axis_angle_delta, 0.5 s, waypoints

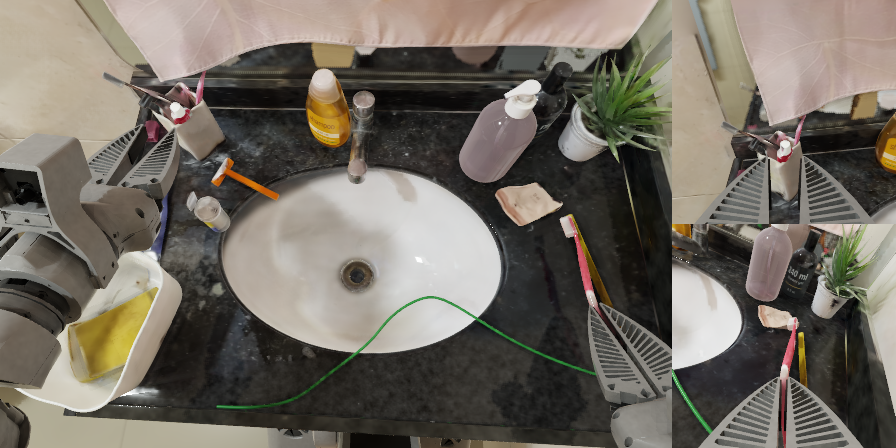R 397 -252 53, 80 3 -60, 26 -92 30, 4. L 575 292 142, 88 0 -47, -4 -100 -8, 30. Camera 332 44 550, 33 5 -94, 5 -100 -4

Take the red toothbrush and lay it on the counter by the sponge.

right position: 0.4 -0.2 -2.4; rotation: -0.75 -0.66 0.00 0.2; gripper: 0.0
left position: 5.7 0.1 -2.7; rotation: 0.82 -0.27 -0.50 0.9; gripper: 3.1
